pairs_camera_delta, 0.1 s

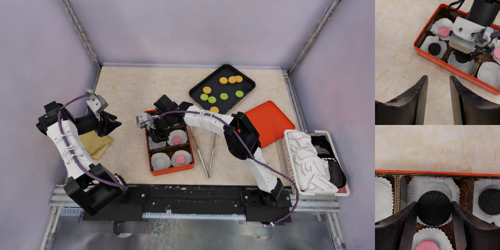R -149 54 947, -70 49 52, -24 -85 47, 45. L -274 -19 780, 69 -34 64, 65 67 -35, 29. Camera 932, 1 -48 -88

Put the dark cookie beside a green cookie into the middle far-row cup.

R: position x=+0 y=+12 z=+18 rotation rx=+0.0 ry=+0.2 rz=-0.2 grip=-11 | L: position x=+0 y=+0 z=+0 rotation rx=+0.1 ry=+0.1 rz=+0.0 grip=+1
